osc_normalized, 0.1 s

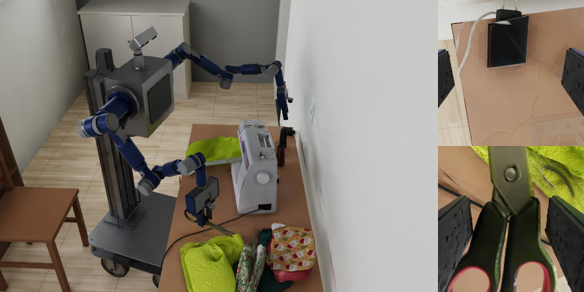R 436 -343 100, 6 -2 -100, -29 -96 1, 47. L 574 576 132, 24 5 -97, 19 -98 0, 73. Camera 907 -1476 1309, -28 78 -56, 94 34 0

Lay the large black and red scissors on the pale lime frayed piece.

[0.057, -0.085, 0.014, 0.002, -0.002, -0.091, 0.90, 0.000, 0.000, 0.000, 0.000, 0.000, 0.000, -0.72]
